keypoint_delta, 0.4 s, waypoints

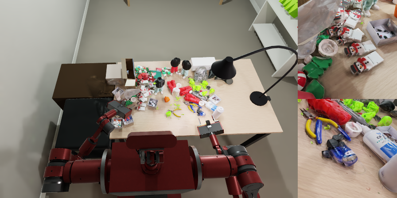R 433 1195 540, -2 35 94, 94 -32 14, 92. L -142 1147 640, 50 51 70, 82 -3 -57, 91. Camera 1292, 1 86 51, 100 -1 0

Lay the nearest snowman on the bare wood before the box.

R500500500500500500500500500 L570501535453572477426585423
